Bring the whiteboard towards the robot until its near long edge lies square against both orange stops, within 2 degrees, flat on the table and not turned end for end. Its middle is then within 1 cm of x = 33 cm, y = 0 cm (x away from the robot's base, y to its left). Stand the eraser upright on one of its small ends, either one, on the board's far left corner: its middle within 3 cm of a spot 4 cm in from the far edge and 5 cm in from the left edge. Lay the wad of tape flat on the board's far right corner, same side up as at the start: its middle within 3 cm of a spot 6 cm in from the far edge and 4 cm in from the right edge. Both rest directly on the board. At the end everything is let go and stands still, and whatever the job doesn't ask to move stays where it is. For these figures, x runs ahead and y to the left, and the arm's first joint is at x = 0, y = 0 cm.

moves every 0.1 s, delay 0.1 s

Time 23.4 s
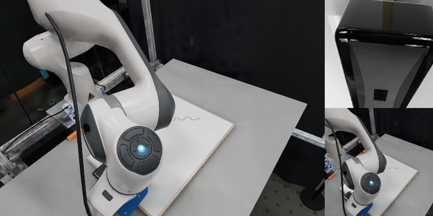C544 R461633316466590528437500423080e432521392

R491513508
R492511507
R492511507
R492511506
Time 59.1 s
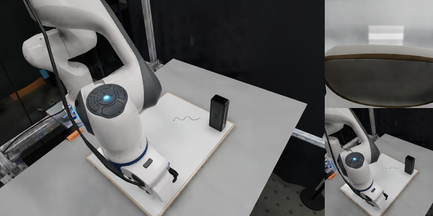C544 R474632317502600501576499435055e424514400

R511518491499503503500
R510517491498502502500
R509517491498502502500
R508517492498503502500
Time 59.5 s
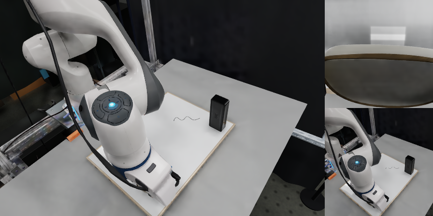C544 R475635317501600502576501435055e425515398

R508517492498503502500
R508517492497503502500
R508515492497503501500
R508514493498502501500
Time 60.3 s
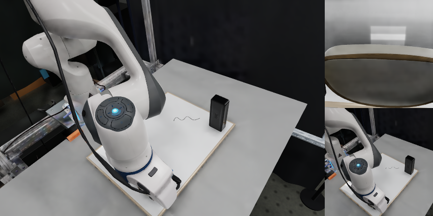C544 R475638317501600502576501435055e427516396

R507509493498503501500
R507509493498503501500
R506509494498502502500
R505507495
R502504496
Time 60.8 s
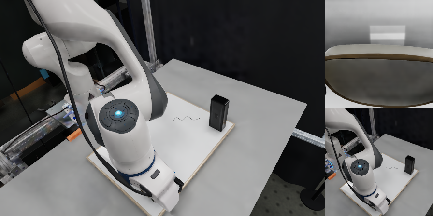C544 R477640316501600501575500434055e428517395

R499501497
R496498498
R496498500
R497498501
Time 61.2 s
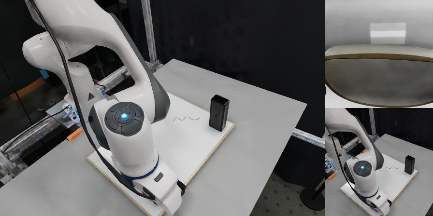C544 R478641314500600500575500433055e429518394

R499498502
R500498503
R500498503
R499498502
R499498502
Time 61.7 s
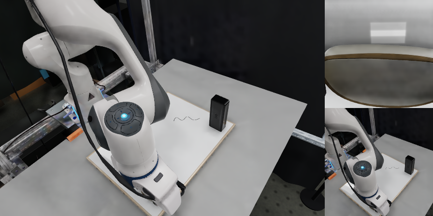C544 R477641314499600500575501434055e429518394

R498498502
R498498502
R498498502500500500525
R498498502500500500525
R498499502500500500515
R498499502
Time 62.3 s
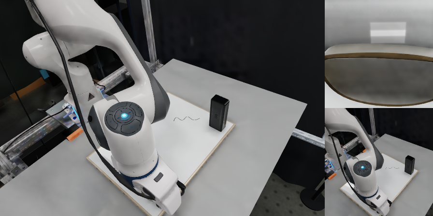C544 R477641314499600500575500434078e429518394

R498499502
R498500502
R499500502
R499490501500501500500
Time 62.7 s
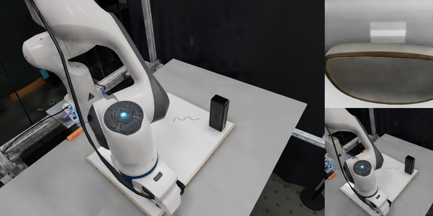C544 R477640315499600500575500434079e429518395

R500480500500502500500
R500471500500510500500
R501465500500518499500
R508466500500523499500
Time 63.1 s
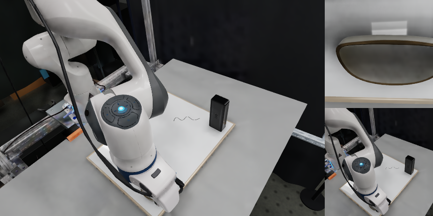C544 R477635315499600500571500429079e427516397

R515470501500525500500
R525480501501526500500
R533489499501526500500
R538496495501526500500
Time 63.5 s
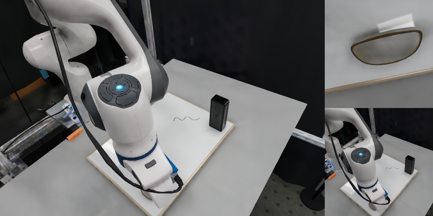C544 R480626316500600500550500413079e425513401

R540501493500526500500
R541505491501527500500
R542509491501527500500
R543510492501527500500
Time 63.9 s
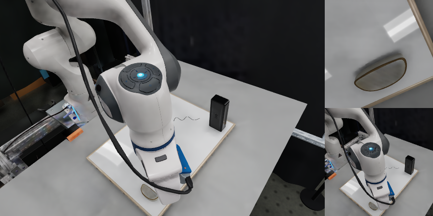C544 R489624318500600499523499403079e428514402

R544511494501527500500
R544510497502527500500
R543510500502527500500
R542510503502527499500
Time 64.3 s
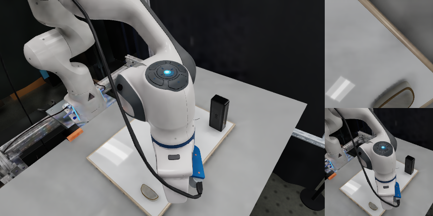C544 R498624319499600499495498400079e433516401

R541510505502527499500
R540511508502527499500
R539511510502527499500
R531510506502519499500
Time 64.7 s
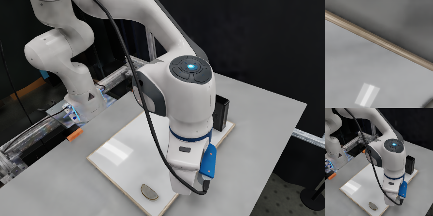C544 R507625324498600498467498406079e437518402

R528510505502517499500
R525510504502516498500
R525509504502516498500
R523509503502513498500
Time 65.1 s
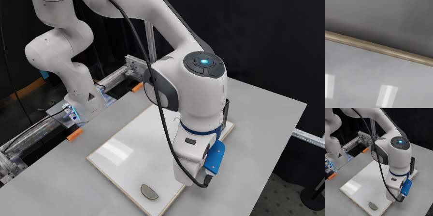C544 R513626327498600498450498413079e439519403

R522509502502511499500
R521509500502509499500
R521509500502509499500
R521509500502509499500
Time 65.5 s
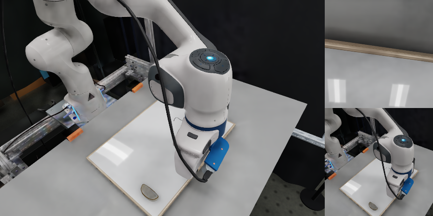C544 R515626330498600498441498419079e441519404

R521509501502509499500
R519509500502507499500
R517509498502504499500
R515509496502502499500
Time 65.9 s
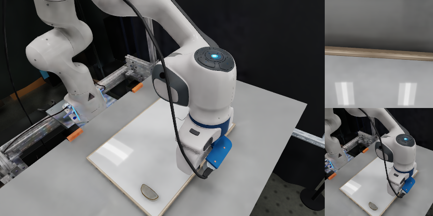C544 R517626332498600498435498424079e442519404

R514508495502502499500
R513508495502501498500
R514508495
R512508495
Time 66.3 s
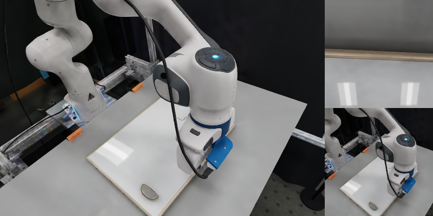C544 R518627332499600499434499425079e442520404

R509506496
R505503497
R502499498
R499497500
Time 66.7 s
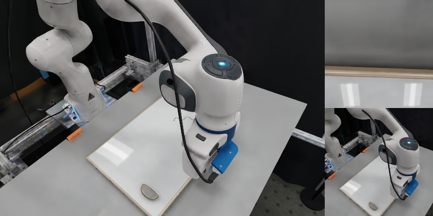C544 R521629330500600500433500426079e445522403

R498496501
R497497502
R497497502
R497497502
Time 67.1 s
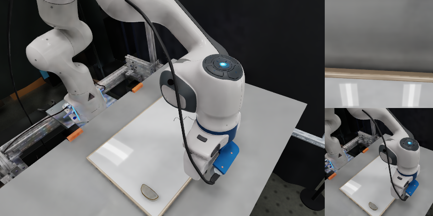C544 R522629330500600500434500425079e445523402

R497497502
R497498502
R497498502
R497499502
R497500502
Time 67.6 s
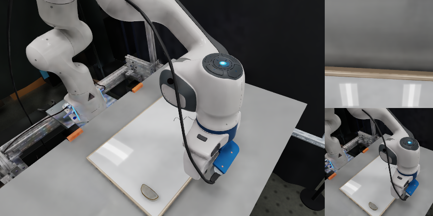C544 R522629330500600500434500425079e445522403

R497501502
R498501502
hold
hold
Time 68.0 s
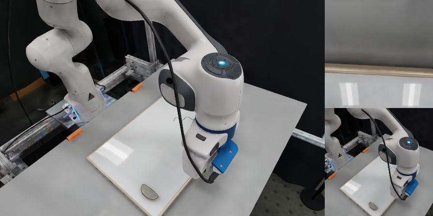C544 R521629330500600500434500425079e445522403

hold
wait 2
R502511501
R502521502
R503532503
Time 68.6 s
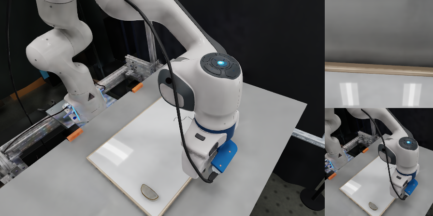C544 R521629331500600500434500425079e445522403

R505541503
R506541501
R507538499
R503530500
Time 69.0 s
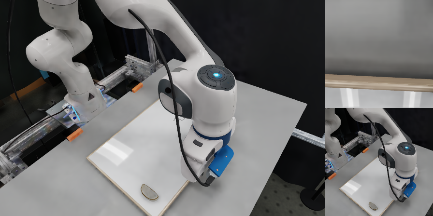C544 R520638333500600500434500425079e447524402

R500523502
R495514506
R492509510
R489505514
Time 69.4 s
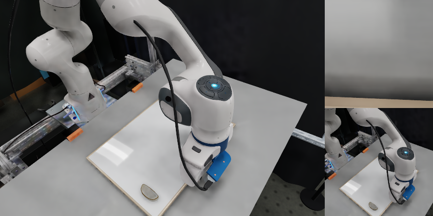C544 R519644334499600500434499425079e449526401

R486502519
R483499524501498500500
R480498527
R479498528
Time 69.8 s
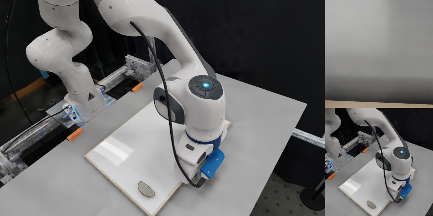C544 R515645337500600500434500425079e447524402

R479498527
R479498527
R478498526
R478498525
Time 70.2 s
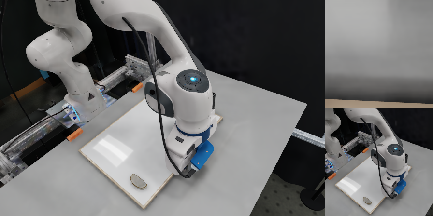C544 R510645344500600501435501424079e443520405

R479498524
R484498519
R486498517
R488498515
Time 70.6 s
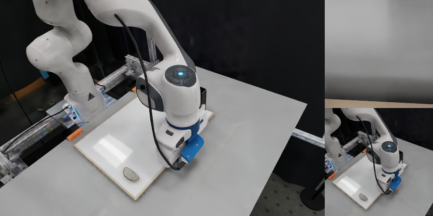C544 R504645350500600501435501424079e439517408

R489498513
R492498510
R493498509
R494498509
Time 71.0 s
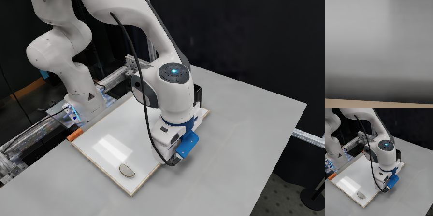C544 R501645353501600502435502424079e437515409

R494498509
R494498508
R494498508
R495498507
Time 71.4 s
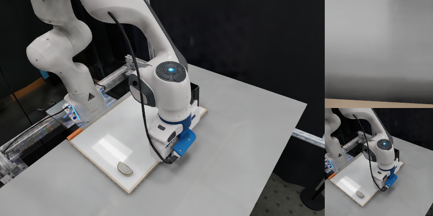C544 R499645354501600502435502424079e436514410

R496498506
R497498505
R497498504
R497498504
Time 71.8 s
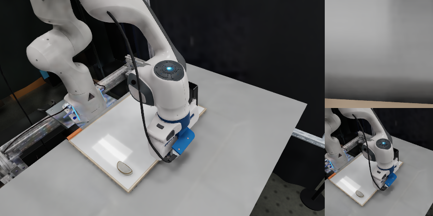C544 R499645355501600501435502424079e435514410

R497498503
R498498503
R498499503
R498499503
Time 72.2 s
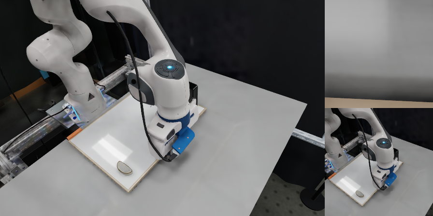C544 R499645355500600500436500424079e435514410

R498499503
R497500503
R497500503
R497501503
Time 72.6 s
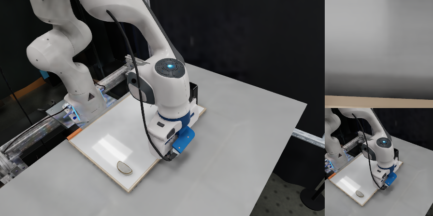C544 R499644355500600500436500424079e434513411

R497501503
R497501503
R502493499
R506485496
R507466495
R508450493
R503435491
R498427489
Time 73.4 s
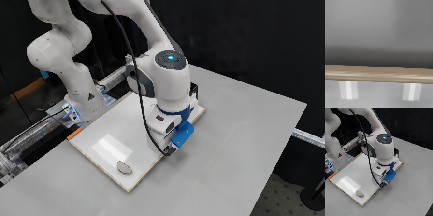C544 R498637357498600501435500424079e429511414

R489426489
R483428489
R479433490
R476436491
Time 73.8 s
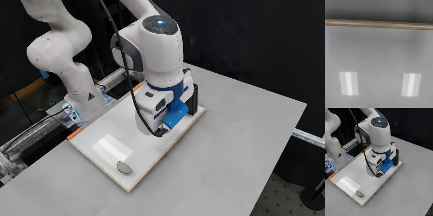C544 R493616356498600502435500424079e414506420

R478445491
R481452491
R490468490
R498482490
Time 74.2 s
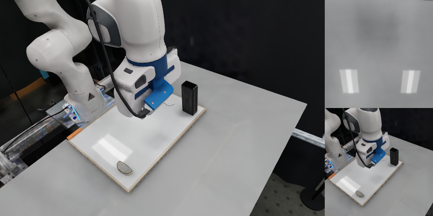C544 R485600356498600502435501424079e401504427

R504492489
R507496488
R508496487
R508495486
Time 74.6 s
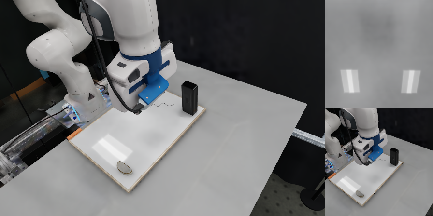C544 R483598357499600502435501424079e398504428

R509495486
R509496488
R508498491
R507501494
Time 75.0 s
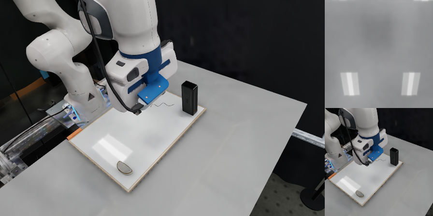C544 R484596355500600500434500425079e398504428

R504503496
R502503498
hold
hold
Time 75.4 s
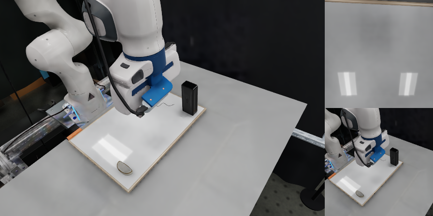C544 R485597353499600500435499424079e401504427

R499498502
R499498503
R499498503
R499498503
R499498503
R499498503
R499498503
R499498503
R499498503
R499499503
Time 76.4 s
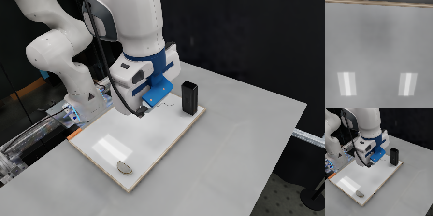C544 R486597353499600500435499424079e401504427

R499501503
R498502503
R498502502
R498502502
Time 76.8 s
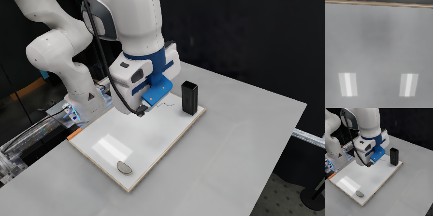C544 R486596353500600500435500424079e401504427

R499501502
hold
hold
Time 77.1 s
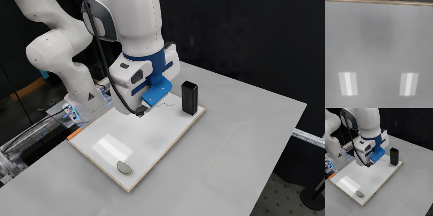C544 R485597354500600500435500424079e401504427

done
